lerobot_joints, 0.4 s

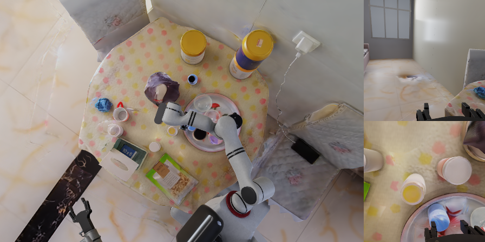R joints 62 81 -118 -47 -109 -101 179, 363 -301 119, -17 -8 -98, 36 -93 1, 48. L joints -11 -119 50 85 110 57 -120, 515 320 213, 92 -28 -28, -28 -96 5, 63. Camera 305 -203 1534, 6 -6 -100, -78 -63 -1
{"right_j1.pos": 61.9, "right_j2.pos": 81.5, "right_j3.pos": -117.8, "right_j4.pos": -47.5, "right_j5.pos": -109.1, "right_j6.pos": -100.6, "right_j7.pos": 178.8, "right_grip.pos": 77, "left_j1.pos": -10.9, "left_j2.pos": -118.5, "left_j3.pos": 49.8, "left_j4.pos": 85.1, "left_j5.pos": 110.4, "left_j6.pos": 56.8, "left_j7.pos": -119.6, "left_grip.pos": 100}

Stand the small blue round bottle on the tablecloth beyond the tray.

{"right_j1.pos": 61.8, "right_j2.pos": 82.3, "right_j3.pos": -118.0, "right_j4.pos": -47.6, "right_j5.pos": -109.1, "right_j6.pos": -100.9, "right_j7.pos": 179.1, "right_grip.pos": 78, "left_j1.pos": -10.9, "left_j2.pos": -118.5, "left_j3.pos": 49.8, "left_j4.pos": 85.1, "left_j5.pos": 110.4, "left_j6.pos": 56.8, "left_j7.pos": -119.6, "left_grip.pos": 100}
